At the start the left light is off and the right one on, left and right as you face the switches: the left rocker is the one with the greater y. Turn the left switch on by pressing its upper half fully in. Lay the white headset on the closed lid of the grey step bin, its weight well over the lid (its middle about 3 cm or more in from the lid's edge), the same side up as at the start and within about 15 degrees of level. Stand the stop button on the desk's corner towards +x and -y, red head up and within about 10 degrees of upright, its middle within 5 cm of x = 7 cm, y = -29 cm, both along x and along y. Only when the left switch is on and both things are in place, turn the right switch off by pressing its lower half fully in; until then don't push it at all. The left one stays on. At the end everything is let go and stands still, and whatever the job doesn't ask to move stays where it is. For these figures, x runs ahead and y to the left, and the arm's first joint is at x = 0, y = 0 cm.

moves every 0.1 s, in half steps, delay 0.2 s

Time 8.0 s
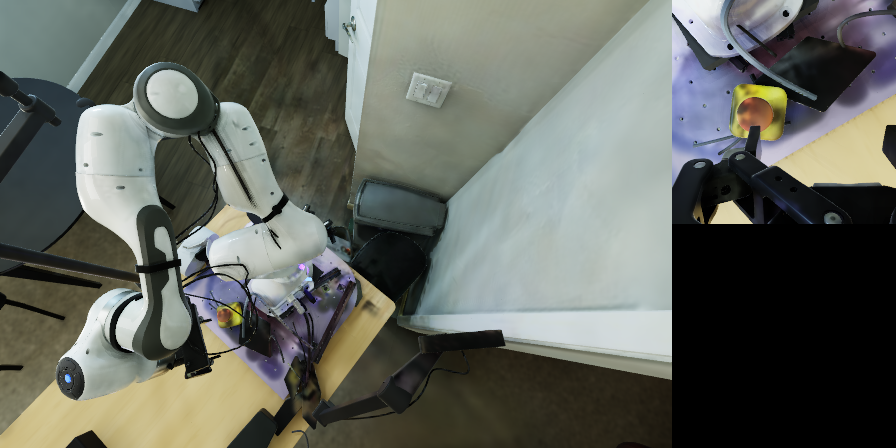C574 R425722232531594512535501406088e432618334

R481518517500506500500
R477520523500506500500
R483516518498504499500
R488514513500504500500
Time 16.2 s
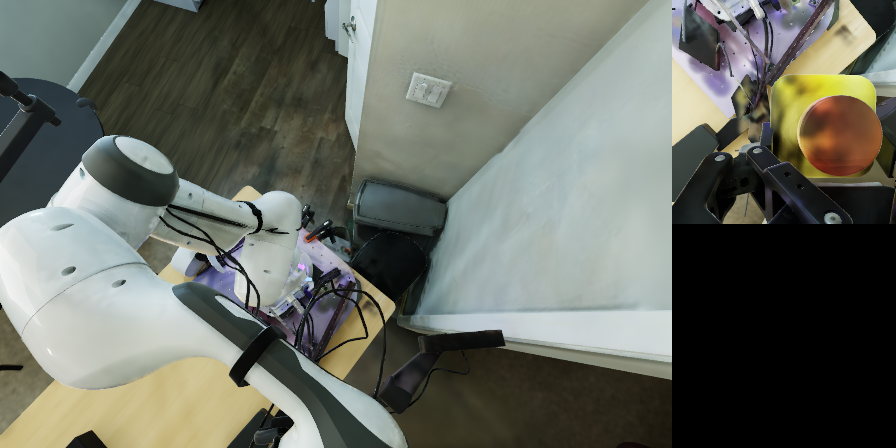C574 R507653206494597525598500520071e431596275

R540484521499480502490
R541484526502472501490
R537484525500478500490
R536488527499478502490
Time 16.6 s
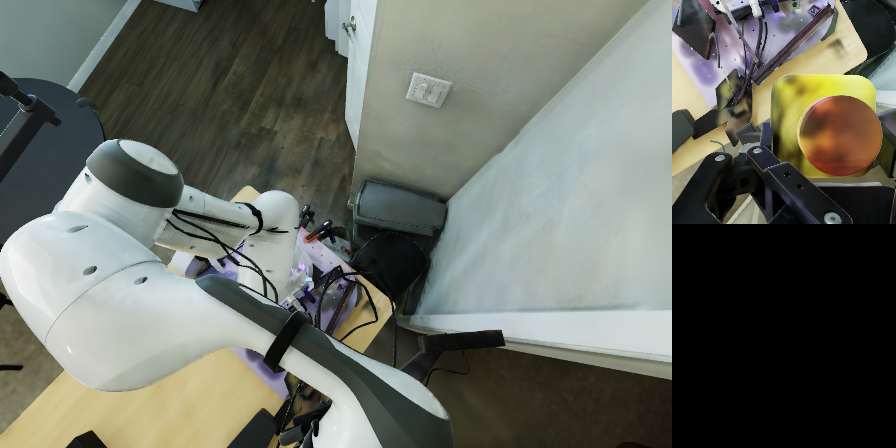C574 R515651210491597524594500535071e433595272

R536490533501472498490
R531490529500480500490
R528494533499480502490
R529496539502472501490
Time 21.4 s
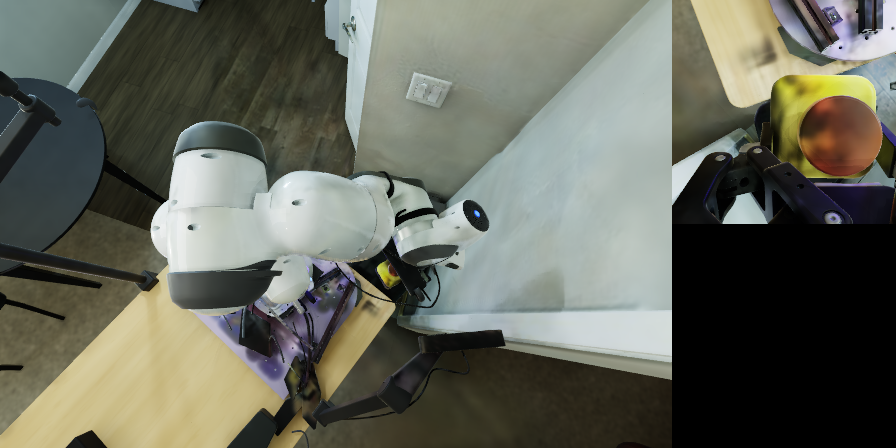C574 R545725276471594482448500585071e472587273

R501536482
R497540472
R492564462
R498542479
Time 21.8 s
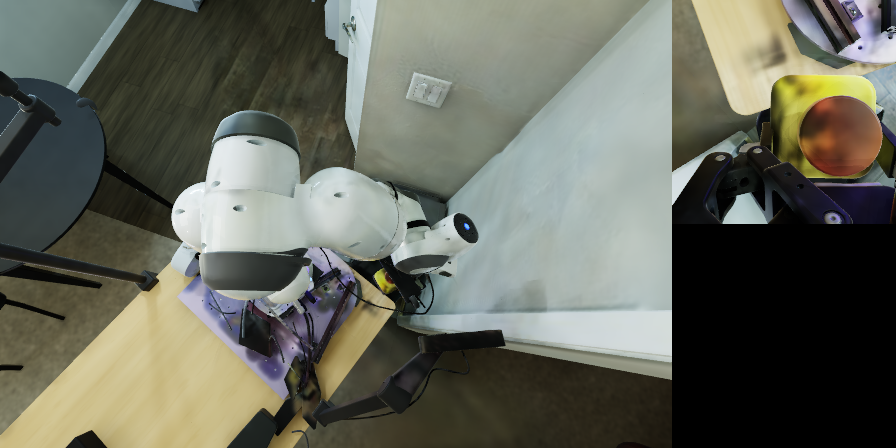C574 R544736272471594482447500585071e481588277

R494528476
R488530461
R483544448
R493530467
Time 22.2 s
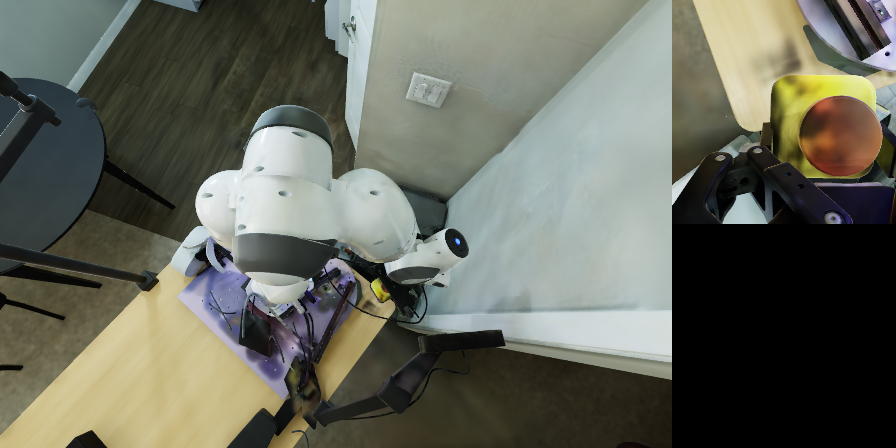C574 R543746266470594482447500585071e490590281

R494512478
R491506475
R486512467
R491512473
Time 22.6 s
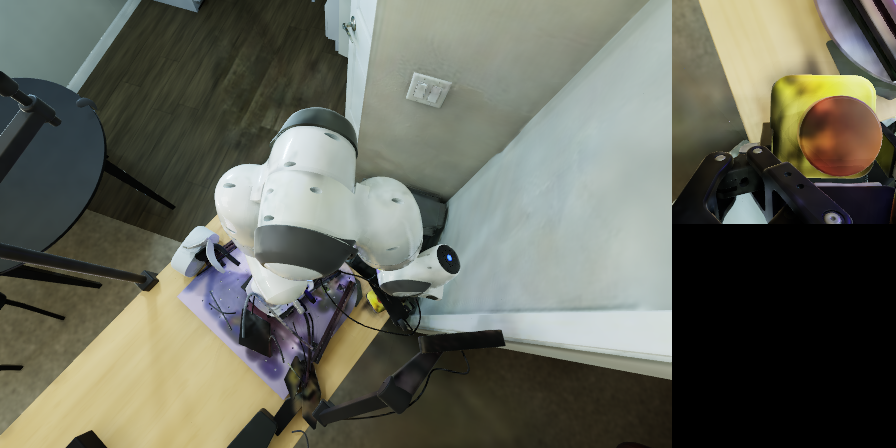C574 R540752259471594482447500585071e497592282

R495508482
R494504484
R494504486
R494504486
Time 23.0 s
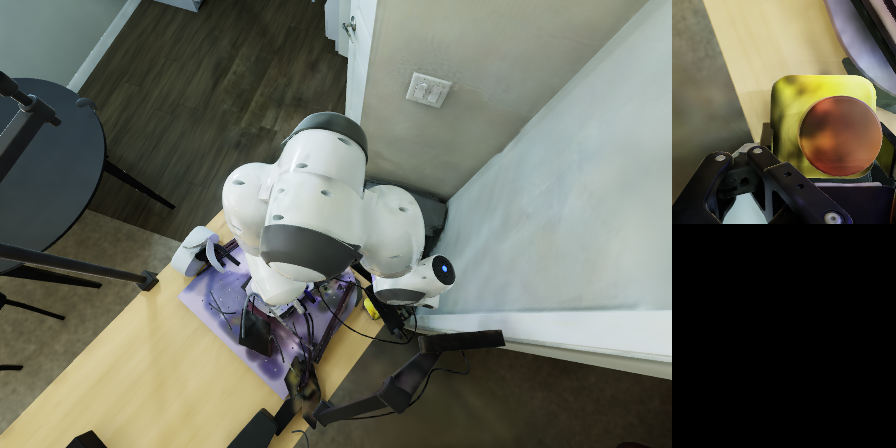C574 R538754254471594482447500585071e499593282

R496504486
R496504484
R496502491
R499500496
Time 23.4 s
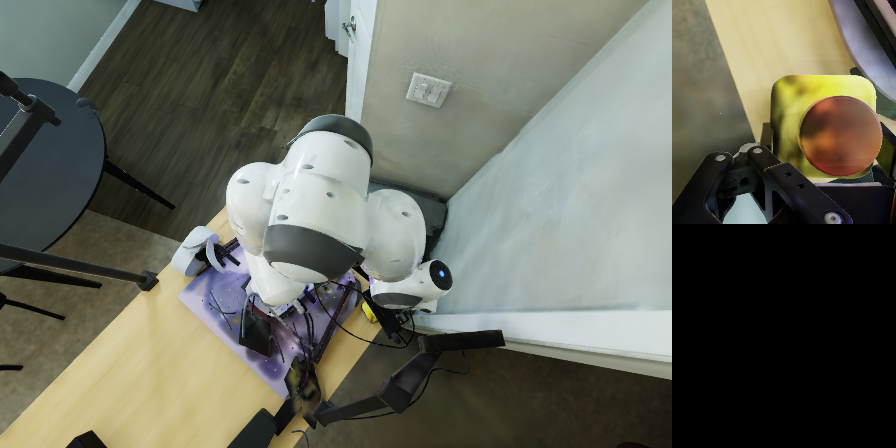C574 R537755251471594482447500585071e500593282

hold
hold
hold
hold
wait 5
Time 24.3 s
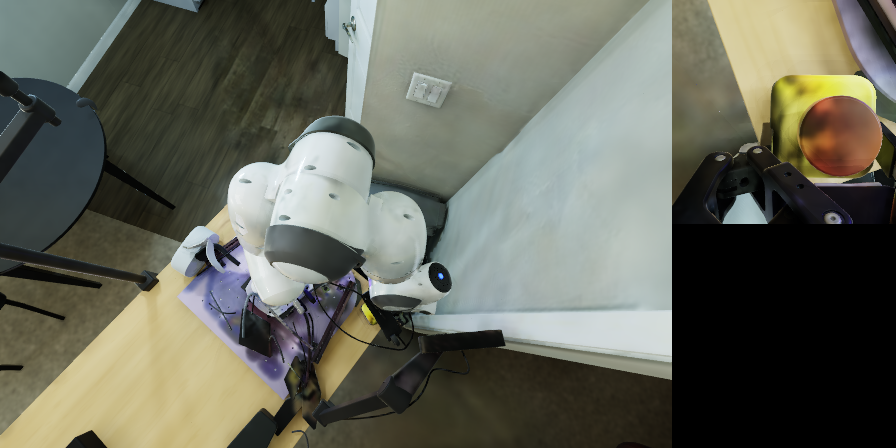C574 R537756251471594482447500585071e501593281

hold
R500502500
R500506500
R500510500
R500512500
R502512501
R502510501
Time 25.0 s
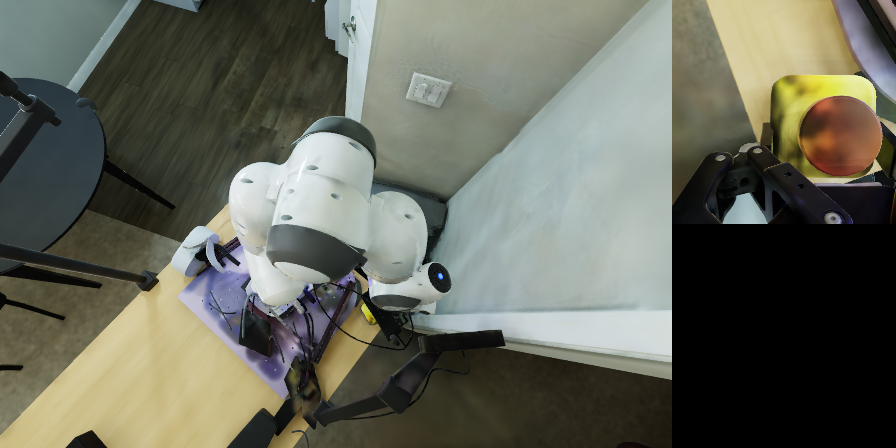C574 R536756251471594482447500585071e502594282

R502510499
R501512498
R502512501
R502512501
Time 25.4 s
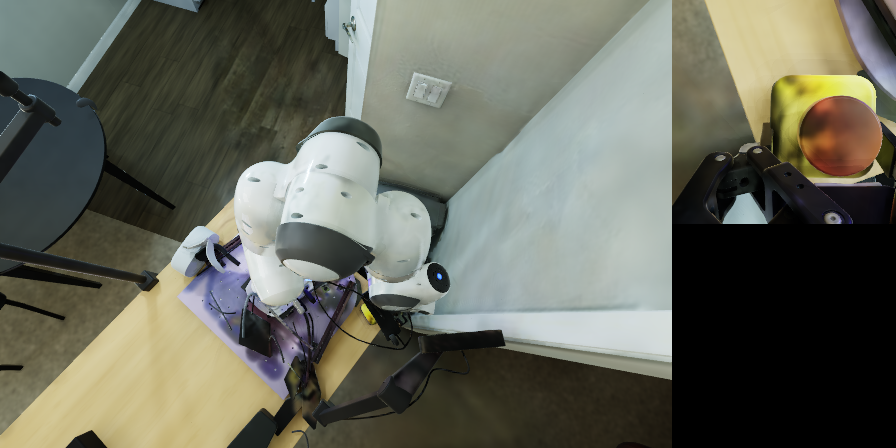C574 R536758251471594482447500585071e504595282

R500500500
hold
hold
hold
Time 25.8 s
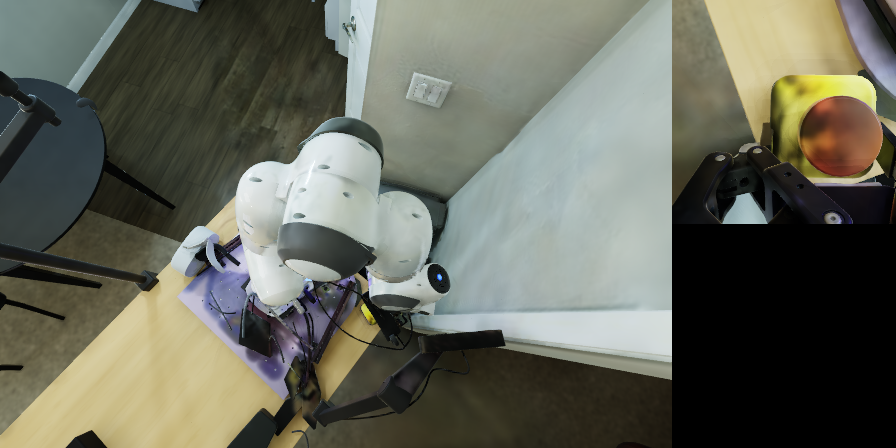C574 R536758250470594482447500585071e504595282

R500500500500500500517
R500500500500500500517
R500500500500500500517
R500500500500500500510
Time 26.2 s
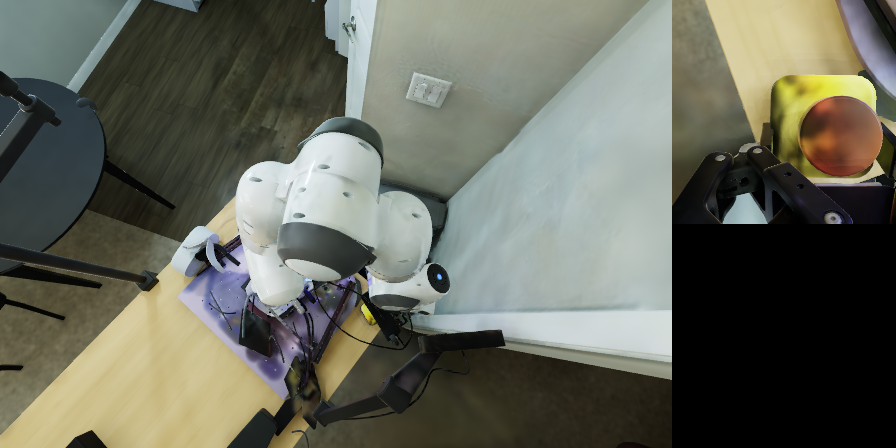C574 R536758250471594482447500585075e504595282

hold
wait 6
R515476514
R528452526
R534428541499500502500
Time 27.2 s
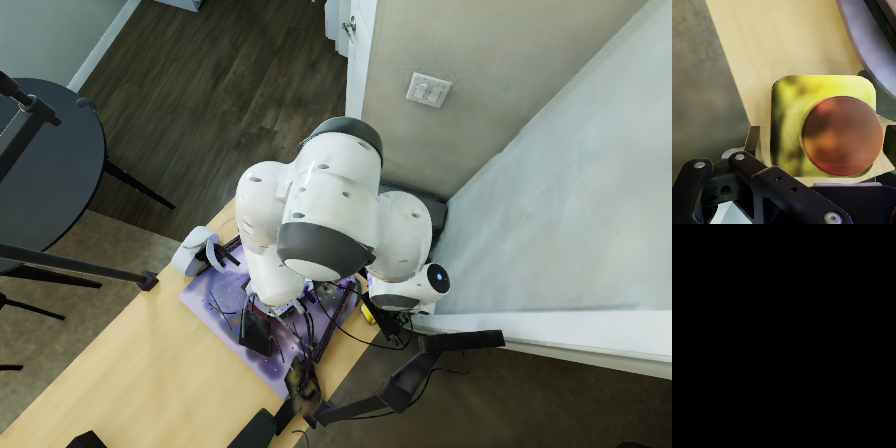C574 R537758251471594482447500585088e502594282

R529424544499502504500
R524424556496500505500
R521424566495500505500
R516424569495500505500
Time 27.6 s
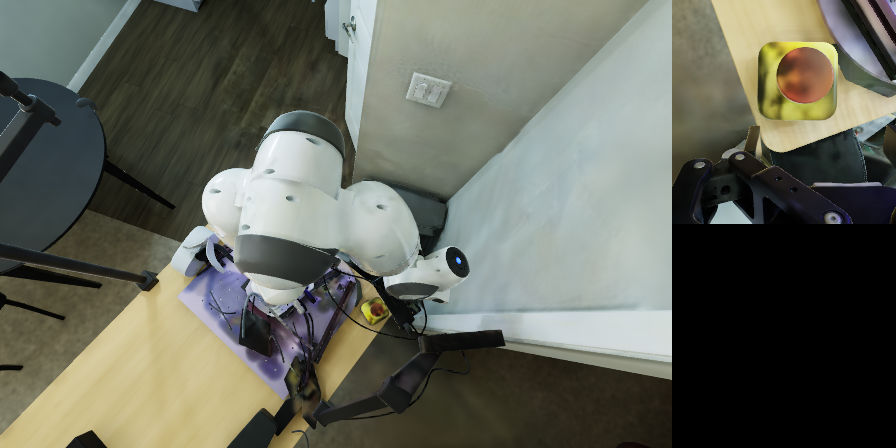C574 R543744260469593482447499585088e490590279

R515424564496500505500
R515424566496500507500
R516422569496500507500
R508456540
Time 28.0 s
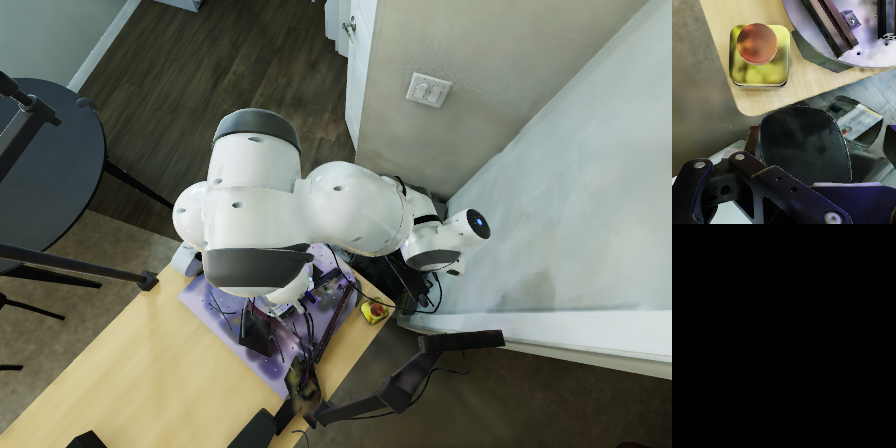C574 R547728274466592479447500585088e480588278

R502486509
R498508491
R503502497
R502498499
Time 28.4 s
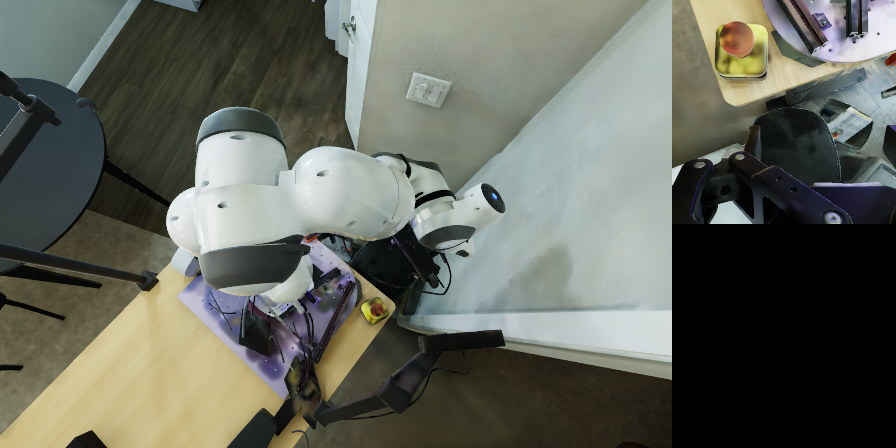C574 R548721281464590478447500585088e478587278

hold
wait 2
R500500506e499500502
R501502527501498498500e499500504
R499502556499496496500e498500506
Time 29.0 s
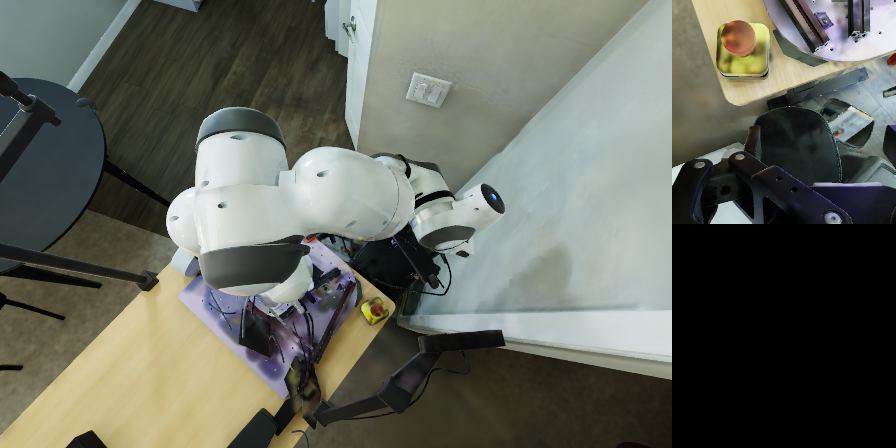C574 R548721281464591477447500585088e478587278

R492504587500494494500e498500508
R481506611500492492500e495500509
R468504628503490490500e491498510
R451504644503490488500e487498511
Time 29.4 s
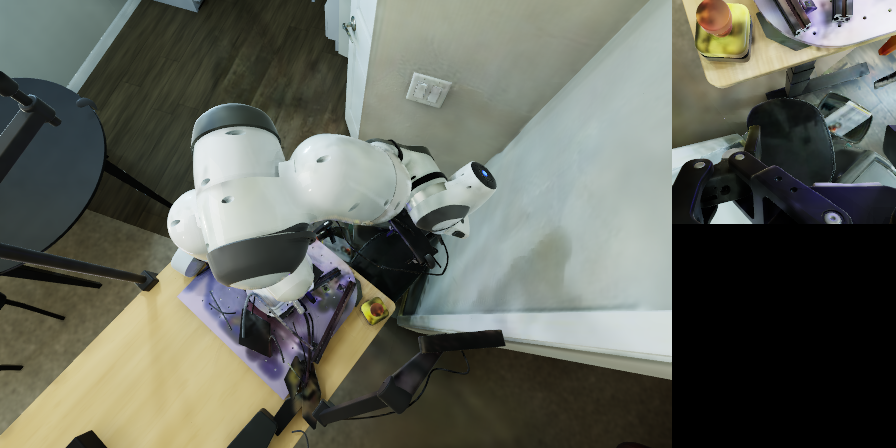C574 R548721294468591475443502582088e478587279

R432504655503490488500e487498511
R407506661503488488500e487498511
R381504658505488489500e485498508
R355504648507488490500e480498505
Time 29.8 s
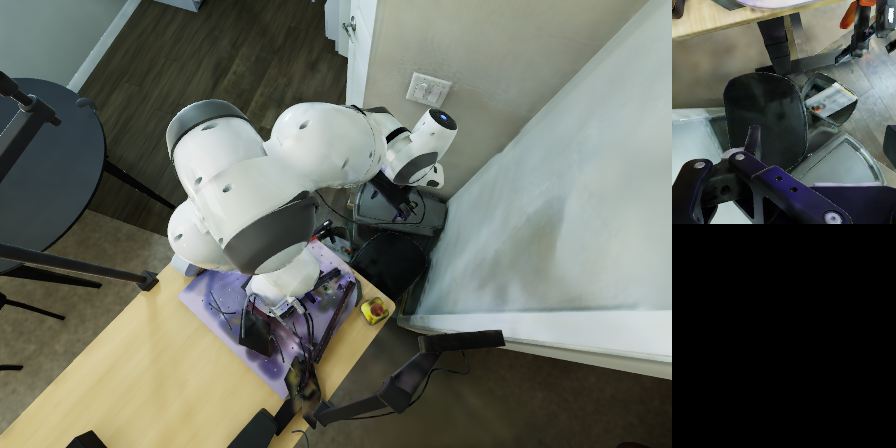C574 R536722325478594474436506577088e475587282

R328502631507486491500e479498500
R307504610508486492500e479500500
R291502585508488494500e479500494
R279502555510488494500e480500488
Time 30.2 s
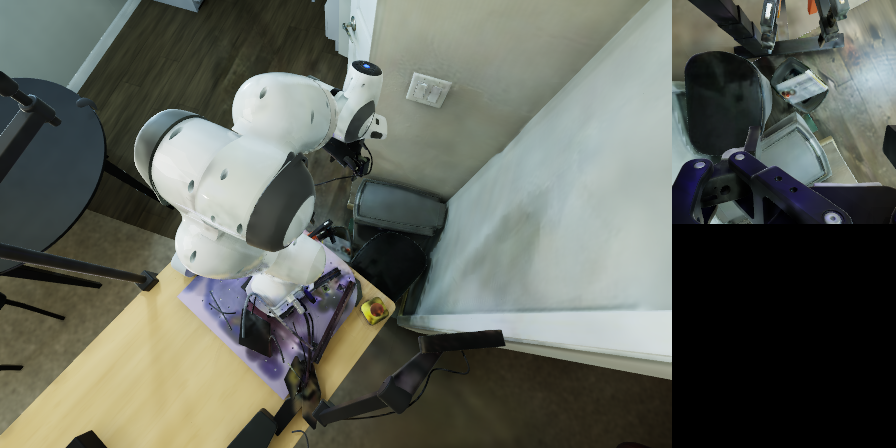C574 R503723355488596476429508570088e472587284

R275502524509488496500e483500487
R274502491509488498500e485500481
R285502459506490500500e489500480
R297502433508490500500e492500477
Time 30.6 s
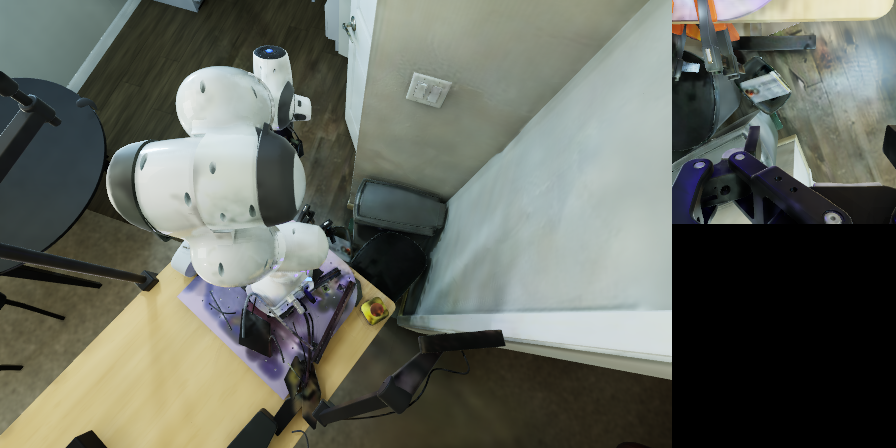C574 R462724366494598481423508563088e468587283

R315502411508490500500e497500474
R337502392506492502500e501500473
R357500381505492504500e505502476
R381502377505492504500e508502477
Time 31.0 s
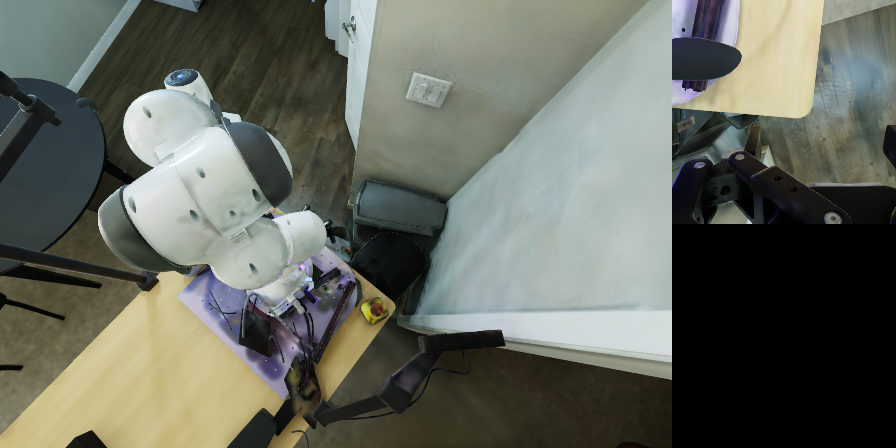C574 R414724349496599485417505555088e466587278

R406502376503494503500e510502478
R425502383503496503500e511502482
R444500395503496503500e513502485
R459502408501496502500e512502487
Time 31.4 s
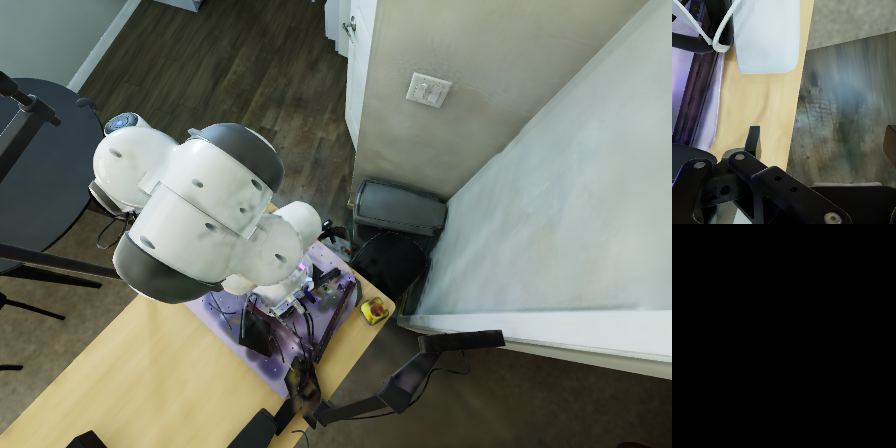C574 R390725323496599488413502550088e467587274

R473500426e511502491
R481500449501498502500e508500494
R492500471e507500496
R499500489e505500497
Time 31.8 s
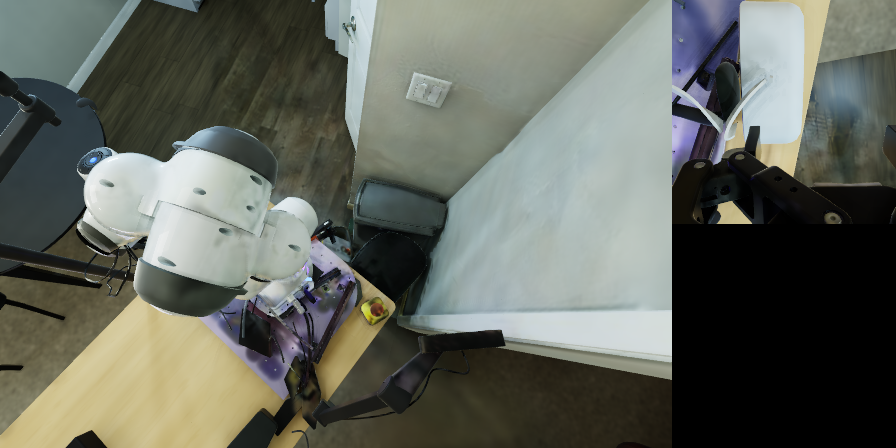C574 R383725306495599489412501548088e469587271

hold
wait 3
R502514480
R506532458498498501500
R505548443
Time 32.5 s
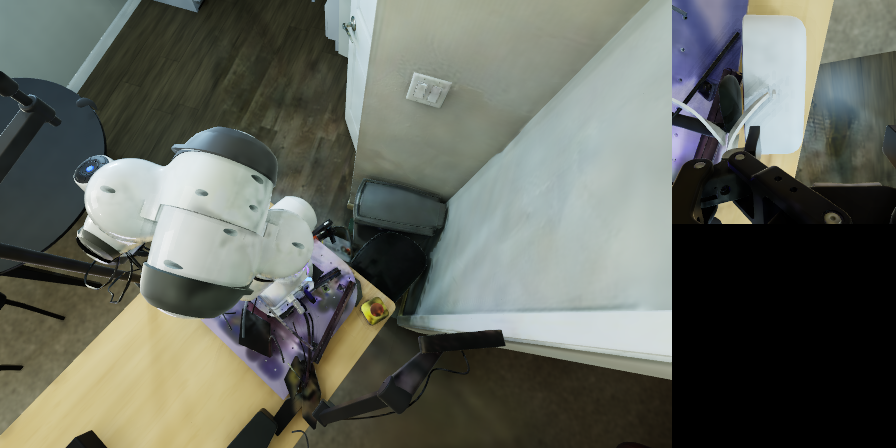C574 R382726302495599489412500547088e469587271

R504550447
R502542455
R500550469
R497556482
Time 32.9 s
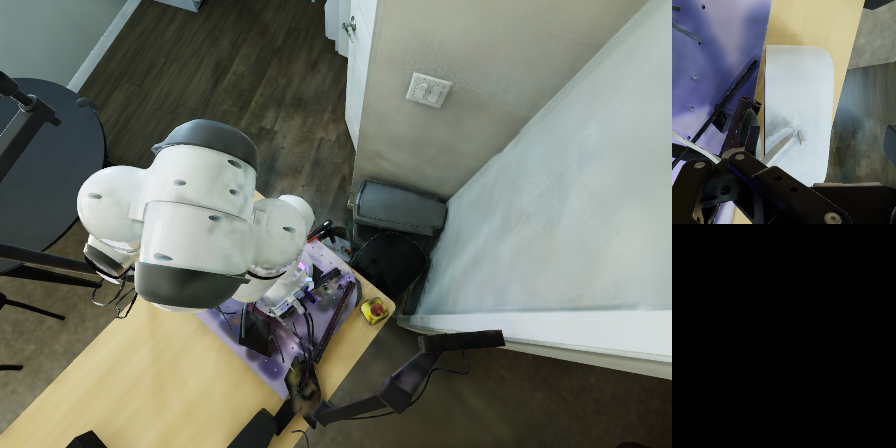C574 R383734292494599488411500546088e464587274

R495556488
R494536490
R496524493
R497524495
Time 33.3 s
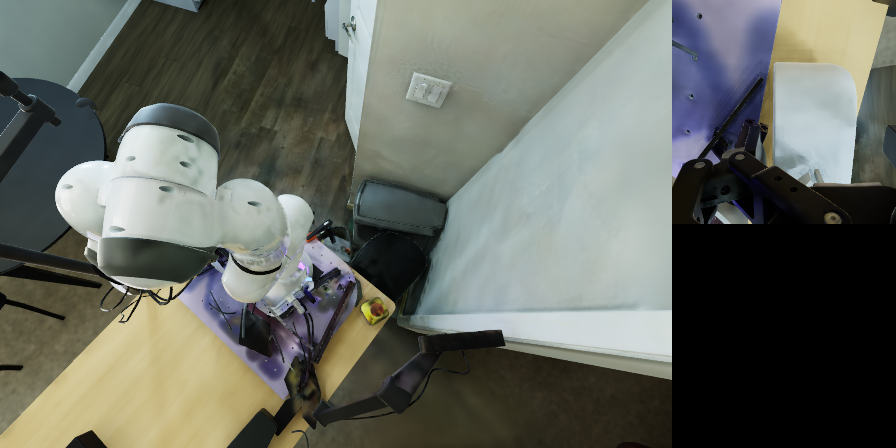C574 R383745288494599488411500546088e452588280

R497528497
R495522496
R496510499
R496508499
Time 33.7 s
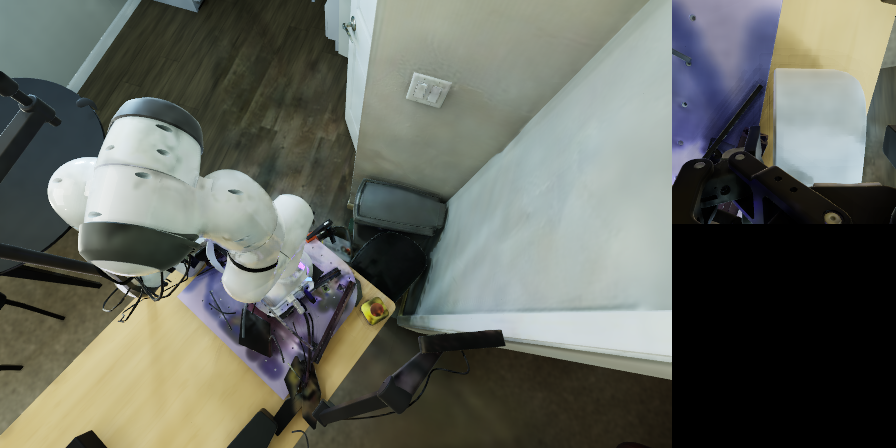C574 R383750287494599488411500547088e446590283

R497512497
R497516497
R498514499
R498508499
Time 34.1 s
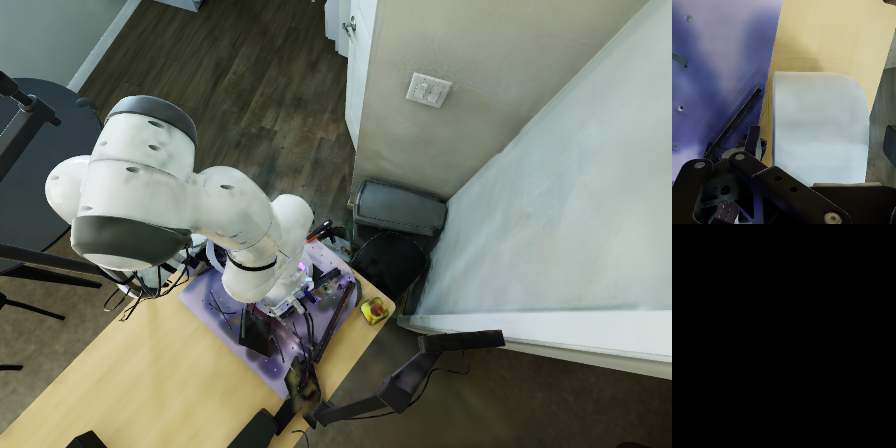C574 R383752287494599488411500546088e443591285

R498506499
R498506499500498500460
R498504499500498500460
R498502499500500500460
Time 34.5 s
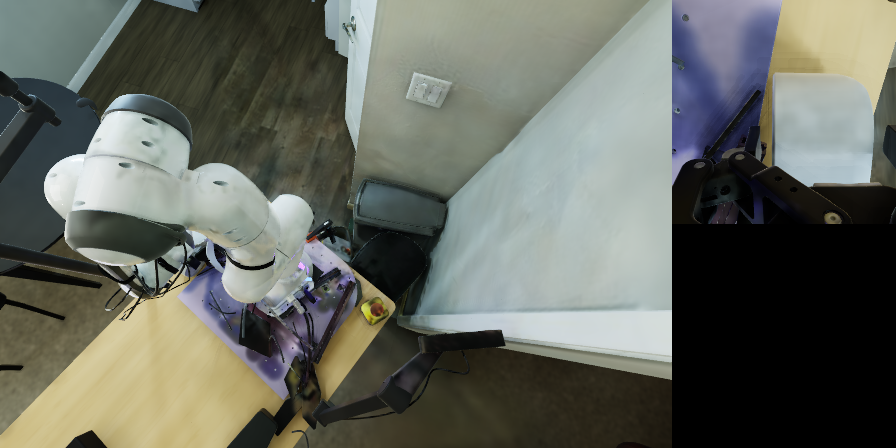C574 R383753287494599488411500546087e441592286

R498500499500500500460
R498502499500500500460
R498500499500500500460
R498500499500500500460
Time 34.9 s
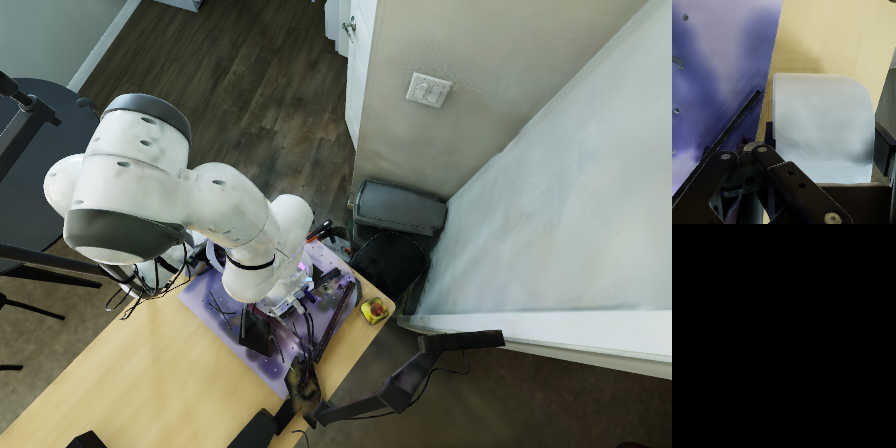C574 R382753287494599488411500546067e441592287

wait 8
R491492516
R485484533
R478478556
R478474564
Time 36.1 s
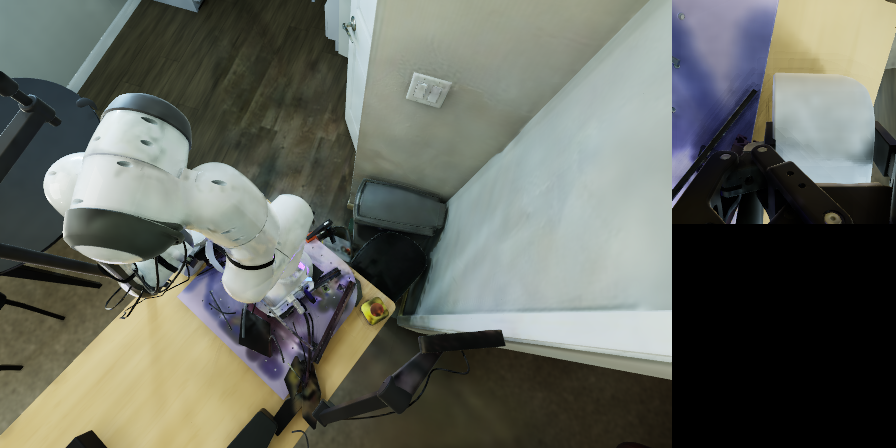C574 R381753288494599488411500546067e441592287

R489482540
R502464532
R513444537
R524424563500498500490
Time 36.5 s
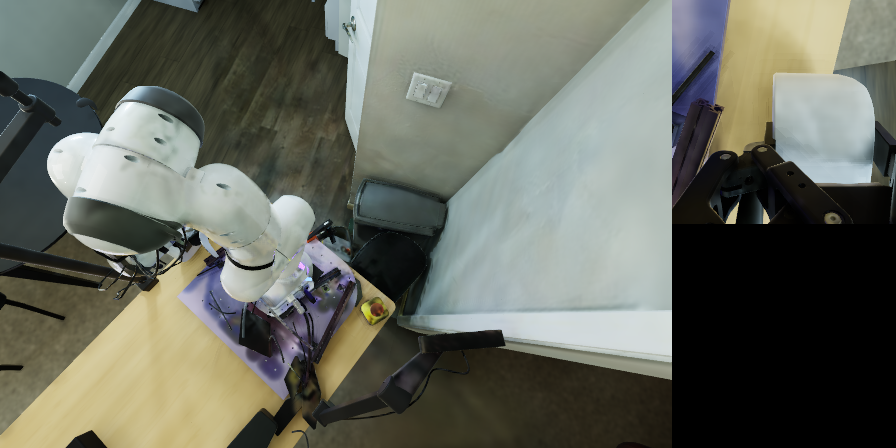C574 R377749299494599488411500546067e444591288

R536428570
R543450560500496500490
R544462552
R545470546
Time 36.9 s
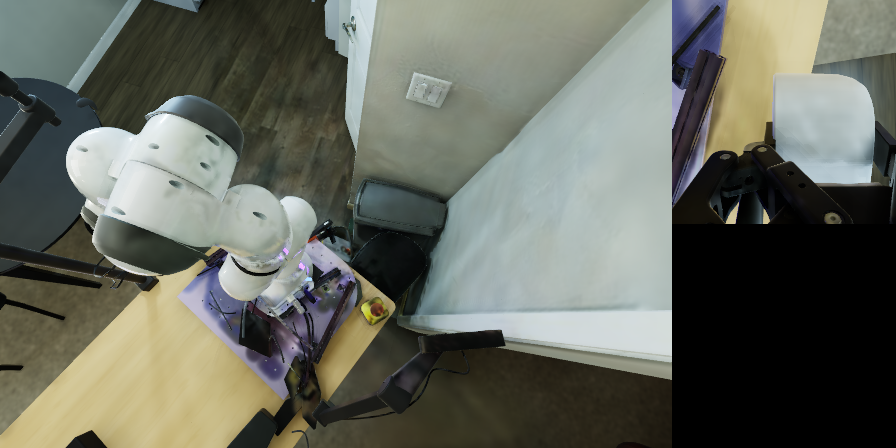C574 R382736311494599488411500545067e457587282

R529478531
R531484529500498500490
R540488536
R556482553500496500490
